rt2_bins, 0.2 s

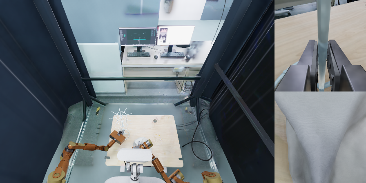R 419 -18 98, 33 9 -94, 28 -96 1, 84. L 603 168 75, 81 -50 -31, -53 -85 -1, 6. Camera -45 -28 1450, 68 3 -73, 2 -100 -2

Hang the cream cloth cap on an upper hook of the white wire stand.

0 128 128 126 128 128 128 0 128 128 128 128 128 128 255
